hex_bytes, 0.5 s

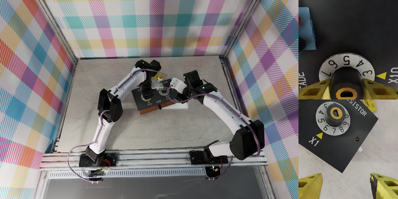R 170 785 492, -25 83 51, 52 -33 79, 56. L -22 837 509, 0 100 1, 32 1 -95, 32. Camera 959, -1 87 49, 100 1 0

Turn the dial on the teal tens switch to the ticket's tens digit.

8008008008008008006EE8027FF8098017FDA85FFF
